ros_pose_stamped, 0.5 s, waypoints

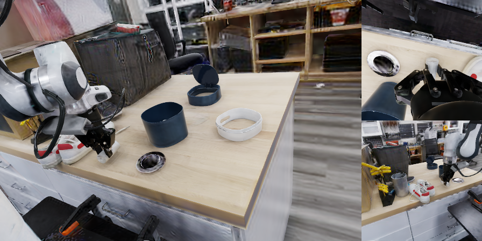R 357 174 38, 6 1 -100, -19 98 0, 29. Camera -24 -415 431, 72 52 -47, 48 -85 -21
pose: {position: {x: 0.3567, y: 0.1743, z: 0.0377}, orientation: {x: -0.094, y: 0.995, z: 0.005, w: 0.028}}
gripper: {position: 0.0286}

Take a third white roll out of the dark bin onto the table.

pose: {position: {x: 0.3655, y: 0.1747, z: 0.0266}, orientation: {x: -0.091, y: 0.995, z: 0.004, w: 0.030}}
gripper: {position: 0.0000}
